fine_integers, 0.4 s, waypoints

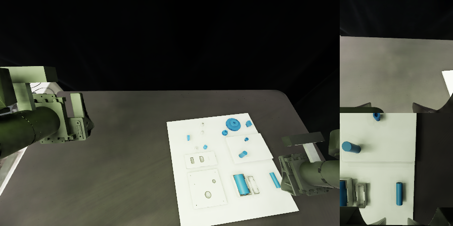R 180 -358 73, 23 1 -97, 8 -100 1, 36. L 333 245 234, 74 -1 -67, -1 -100 0, 72. Camera 142 13 564, 56 -3 -83, -5 -100 0
18016,-35781,7297,31162,1257,3663,3610,33330,24543,23395,28671,-196,12741,7221

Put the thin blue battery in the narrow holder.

19308,-36217,8363,31088,1500,4337,3605,33318,24544,23360,28678,-190,12723,7221
